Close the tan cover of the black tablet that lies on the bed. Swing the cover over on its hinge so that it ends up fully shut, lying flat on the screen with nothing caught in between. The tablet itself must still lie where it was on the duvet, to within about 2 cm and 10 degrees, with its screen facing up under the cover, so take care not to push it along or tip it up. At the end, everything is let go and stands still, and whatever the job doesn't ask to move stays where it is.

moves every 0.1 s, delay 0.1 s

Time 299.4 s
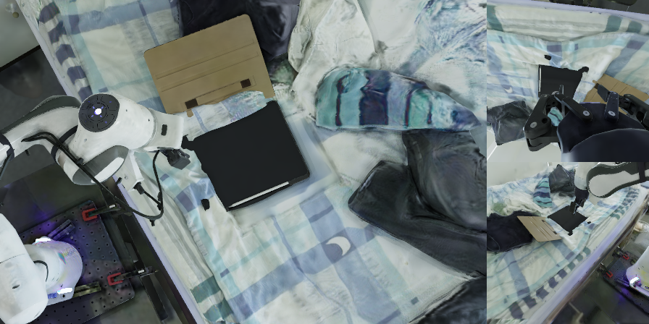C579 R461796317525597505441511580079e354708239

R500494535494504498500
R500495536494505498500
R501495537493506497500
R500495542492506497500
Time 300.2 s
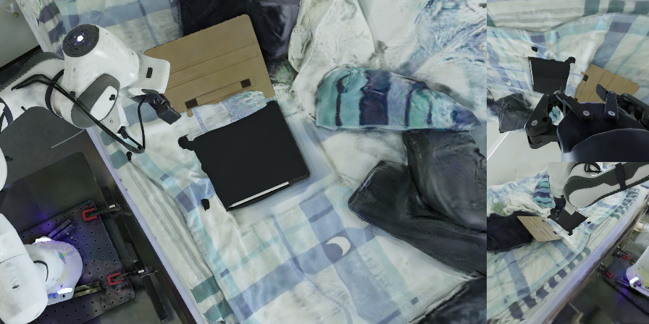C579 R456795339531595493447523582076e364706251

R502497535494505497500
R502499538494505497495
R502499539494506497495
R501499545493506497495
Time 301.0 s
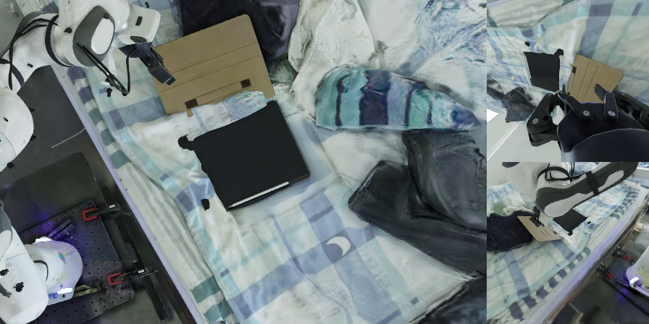C579 R453796360536591481455536582070e381709266

R498503540495505497500
R498506542495505498500
R500507540495505497500
R500507540495506497500
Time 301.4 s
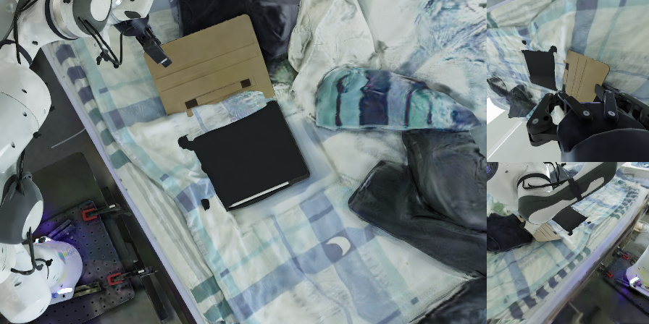C579 R451797370538589475458541581070e389713274

R498507539495505497500
R500505528496505498500
R502504523497504498495
R504503519497504498495
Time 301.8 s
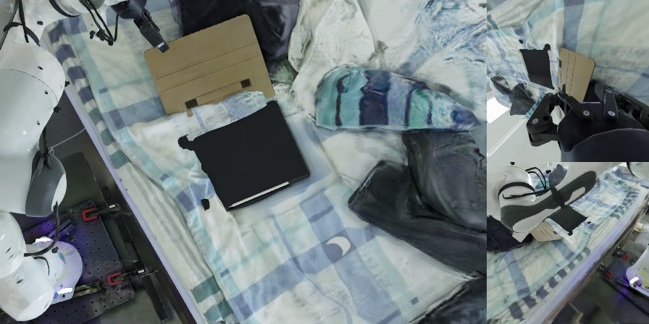C579 R450800381540587470462545580070e396720286

R504502517497504498500
R503502515497504498500
R502502514498503498500
R502501512498503498500
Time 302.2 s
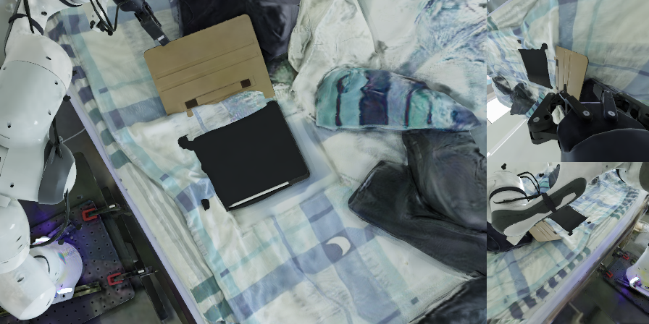C579 R449802385540586468463547580065e398725291

R502501511498503498500
R503500510498503497500
R503500509498503497500
R503499506498502498500
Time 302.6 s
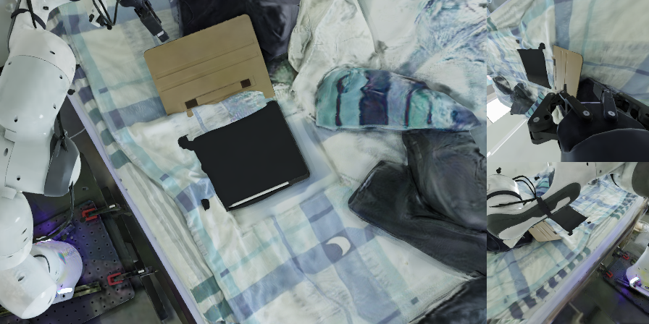C579 R449804388540585466464548580065e399728294

R503497504498502498500
R504496502499502498500
R504495501
R504495500
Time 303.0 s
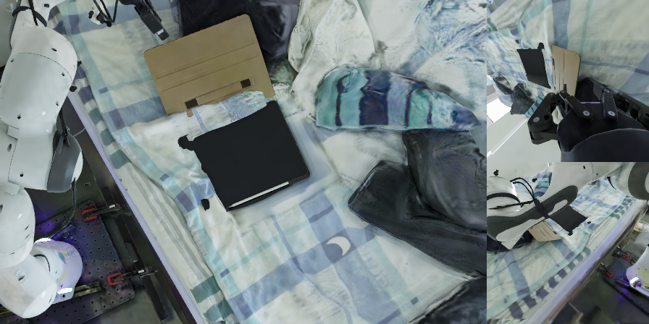C579 R449804389540585466465549580065e399729296

R503496500
R502497500
R501498501
hold
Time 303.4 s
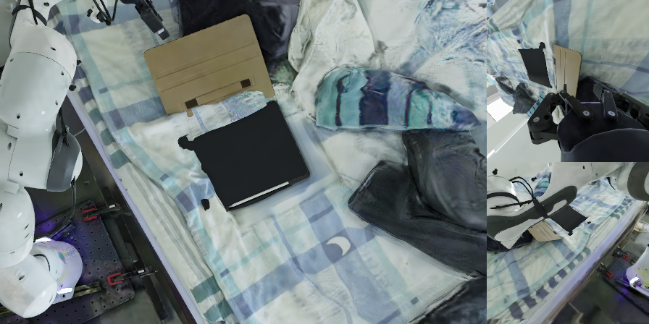C579 R450803389541584465467550580065e399729297

hold
hold
hold
hold
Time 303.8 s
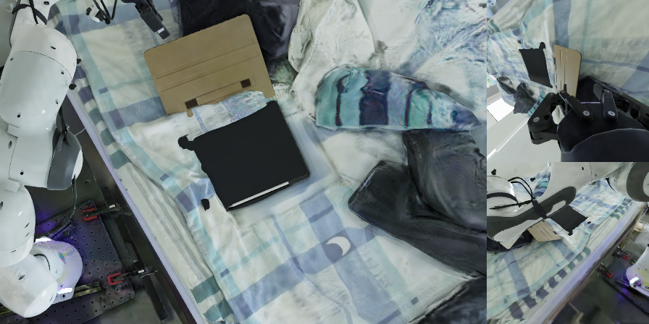C579 R450803389541584464467550580065e399730297

hold
R500509493
R499518486
R500528478500500500494
R501536472500499501494
R504533468501499500490
R506526467501499500495
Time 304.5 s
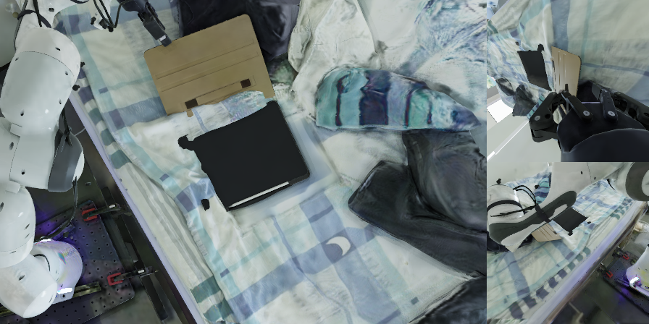C579 R450811386541583463467551579059e400730296

R505512468502499500489
R504500469503499501494
R502486472506499502490
R500478474508499503500
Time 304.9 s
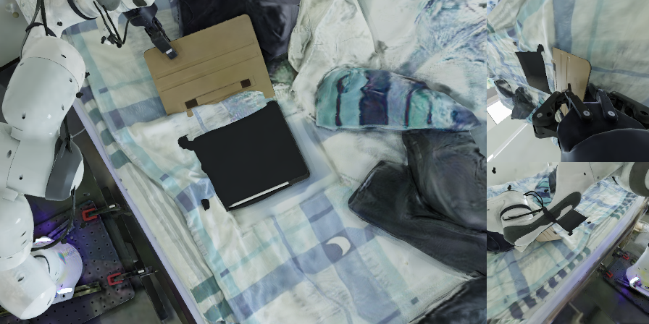C579 R453816380541583463468551580047e400727292

R501467470511499505491
R502461465512498506495
R507454453515497507494
R511450443517497507500
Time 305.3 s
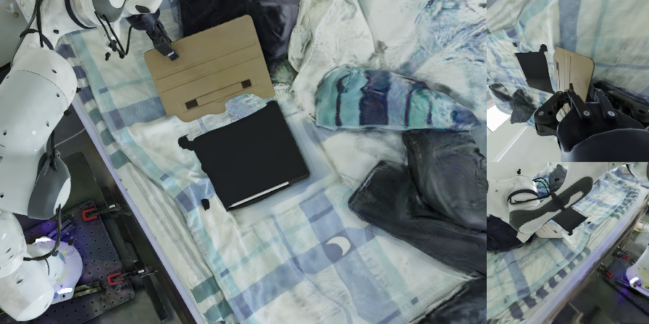C579 R456807376537588472467541585038e396719283

R515452432519498508500
R517456424520498507500
R516468426518498506500
R513479430516498504500
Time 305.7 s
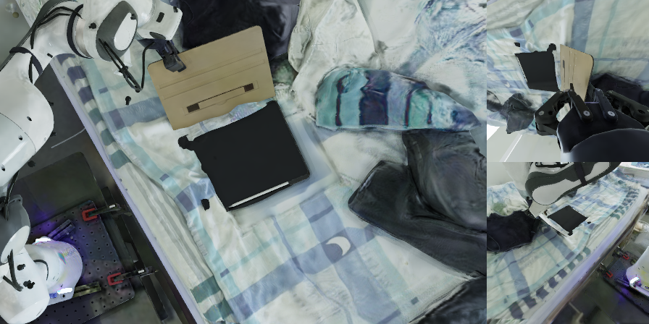C579 R462792362528595489463521591037e385710267

R509488437515499503500
R503496453511499502500
R504500455512499503500
R506502455514499504500
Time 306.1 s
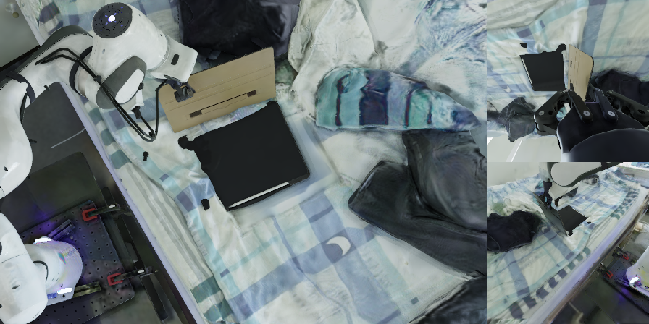C579 R467785347524597502463507593037e373706255

R510502451517499505500
R513505446518499505500
R513507446518499505500
R512510447518499504500
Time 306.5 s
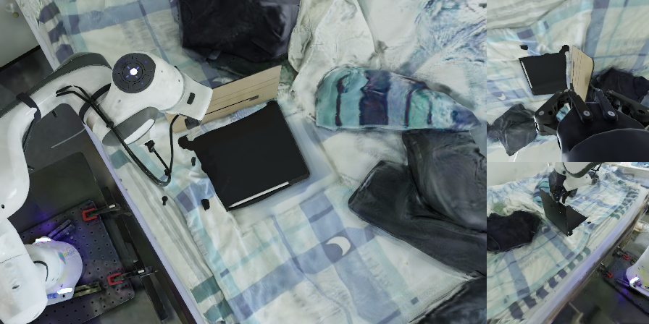C579 R472785335517597517463491592037e369706249

R506509462514499502500
R505512465513500502500
R505515465514500502500
R507519461516500503500
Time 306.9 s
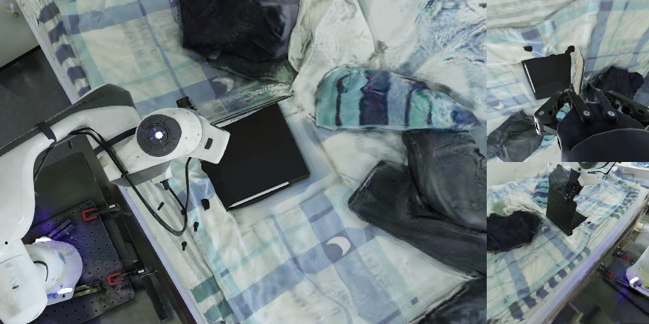C579 R476787324512595528463478590037e367706244

R506516467513500502500
R506520468513500502500
R506522470514500502500
R508527468515500503500
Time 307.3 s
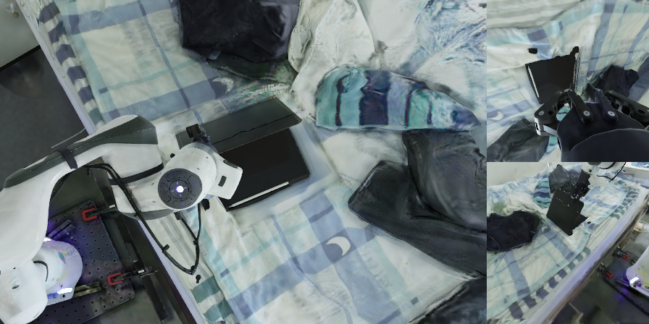C579 R480792313507592540465465587037e368706241

R507524473512501502500
R508528474512501502500
R507531476513501503500
R508536474514500504500
